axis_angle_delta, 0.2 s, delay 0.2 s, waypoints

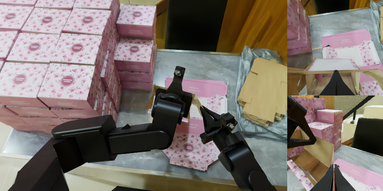R 409 -117 243, 85 53 -9, 53 -85 0, 2. L 450 -29 253, 71 -13 -69, -18 -98 0, 0. Camera 132 -3 834, 46 12 -88, 14 -99 -6

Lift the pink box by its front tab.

right position: -0.2 -0.1 -0.3; rotation: -0.92 0.17 -0.34 0.3; gripper: 0.0
left position: 0.0 0.0 0.2; rotation: -0.84 0.27 -0.47 0.2
